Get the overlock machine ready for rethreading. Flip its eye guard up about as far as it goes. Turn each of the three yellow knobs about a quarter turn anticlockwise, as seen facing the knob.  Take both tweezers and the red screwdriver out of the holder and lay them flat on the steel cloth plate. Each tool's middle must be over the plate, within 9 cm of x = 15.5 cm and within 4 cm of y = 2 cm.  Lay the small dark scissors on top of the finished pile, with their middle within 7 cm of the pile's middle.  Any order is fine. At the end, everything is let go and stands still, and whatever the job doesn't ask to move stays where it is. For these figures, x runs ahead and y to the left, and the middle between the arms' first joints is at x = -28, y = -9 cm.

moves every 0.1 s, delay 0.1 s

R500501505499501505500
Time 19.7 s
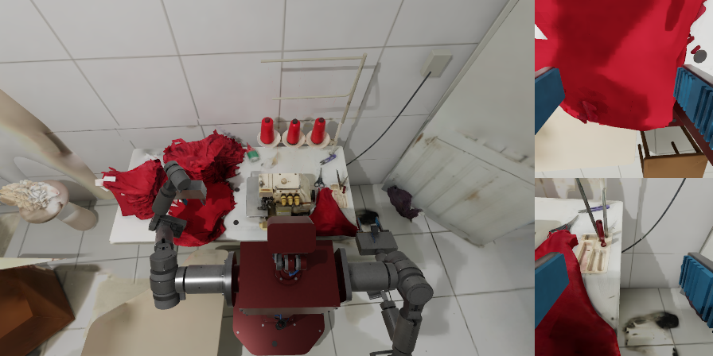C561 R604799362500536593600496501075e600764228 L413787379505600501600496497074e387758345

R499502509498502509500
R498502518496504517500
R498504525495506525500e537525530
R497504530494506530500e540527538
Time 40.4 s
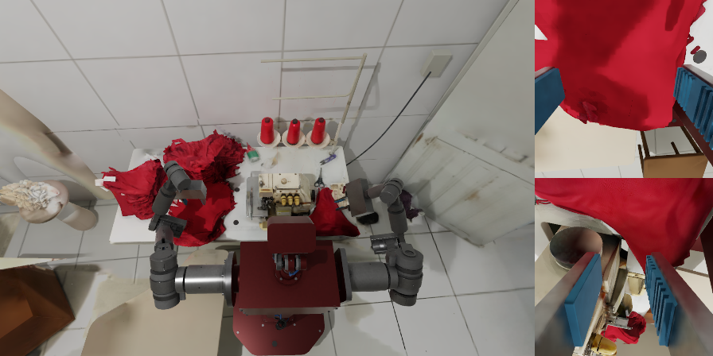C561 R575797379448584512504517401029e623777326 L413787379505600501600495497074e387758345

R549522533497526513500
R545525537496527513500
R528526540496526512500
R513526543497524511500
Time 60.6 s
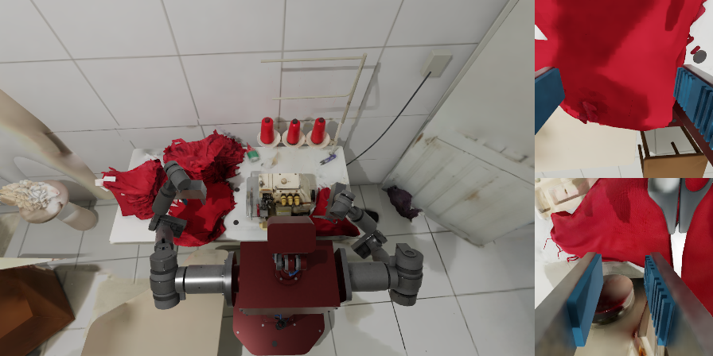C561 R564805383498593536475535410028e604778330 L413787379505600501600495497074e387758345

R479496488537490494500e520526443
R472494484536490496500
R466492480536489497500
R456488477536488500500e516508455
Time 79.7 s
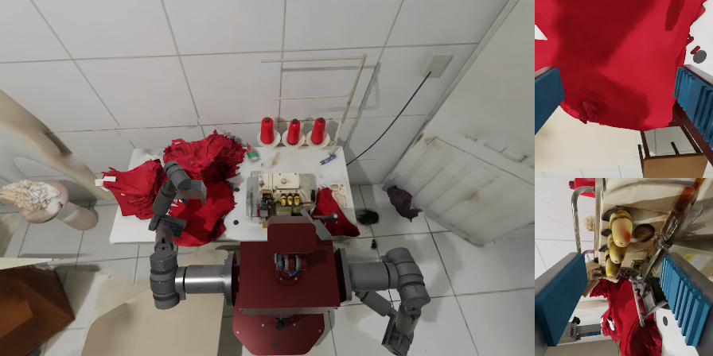C561 R531785364453521586518597486049e613783255 L413787379505600501600495497074e387758345

hold
hold
hold
hold
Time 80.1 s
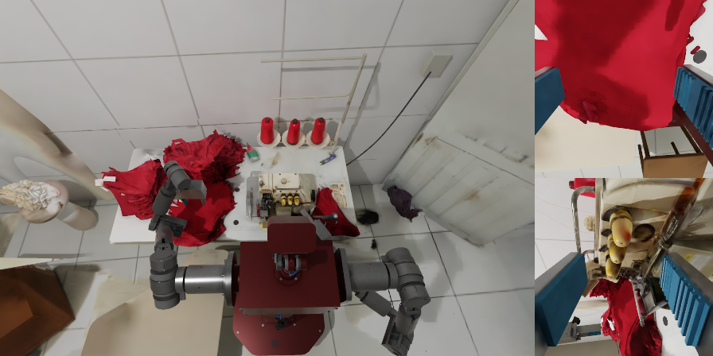C561 R531785364453521586518597486049e613783255 L413787379505600501600495497074e387758345

done
